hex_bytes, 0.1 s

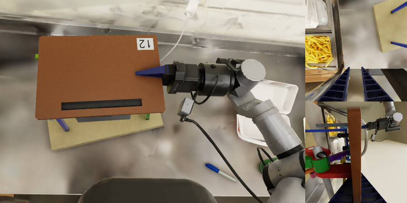R 46 580 270, -100 1 -7, -1 -100 0, 9. L -375 570 161, -1 99 17, 100 1 -1, 27. Camera 878, 13 94 32, 99 -14 0

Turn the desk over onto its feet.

7F87DD7F5800800800FFF800800800800800800BB6
